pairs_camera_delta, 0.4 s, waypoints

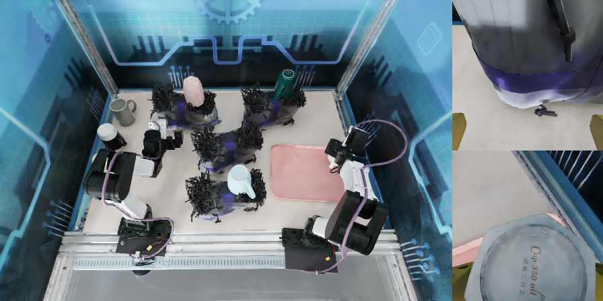R 461 0 974, 35 -16 92, 88 39 -27, 75. L -252 -80 1063, 7 -59 80, 100 2 -8, 93. Camera 963, 0 -50 -86

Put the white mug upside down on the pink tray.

R: position x=-3 y=+14 z=+36 rotation rx=+0.9 ry=-2.9 rz=-1.7 grip=-10 | L: position x=+0 y=+0 z=+0
